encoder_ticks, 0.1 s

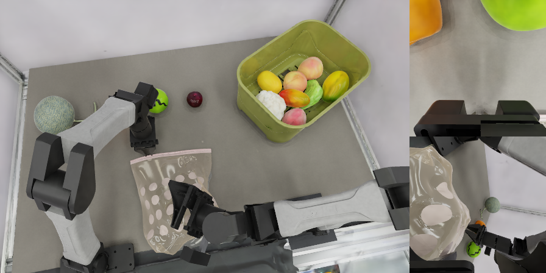R joints 87 76 34 13 27 -78, 133 43 153, 49 76 -43, 21 38 90, 71. L joints -28 118 83 -55 0 -25, 288 131 19, -1 1 -100, -6 -100 -1, 12. Camera -10 10 826, 37 -8 -92, -19 -98 1
3037,2907,2436,2192,2353,1162,71,1732,3388,2987,1418,2045,1765,12

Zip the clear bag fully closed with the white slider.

3037,2931,2433,2187,2321,1172,74,1672,3432,3049,1398,2053,1708,0
